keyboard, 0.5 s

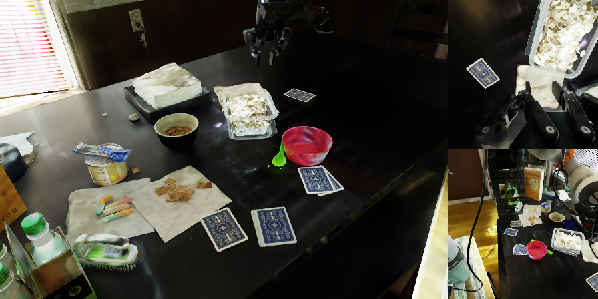R 103 326 863, -8 100 4, -96 -6 -28, 42. Camera 479, -2 59 80, 100 4 0

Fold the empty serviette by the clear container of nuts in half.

> d26 f64 w50 i2 e3 l2
